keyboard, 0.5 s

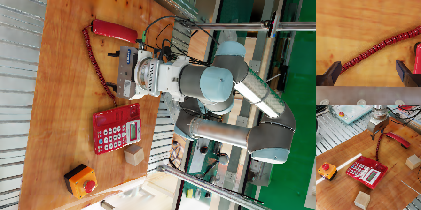R 477 553 -117, 0 100 1, 17 -1 98, 81. Camera 643, 76 58 -31, 61 -79 0

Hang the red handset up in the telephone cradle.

> d72 f16 w69 e1
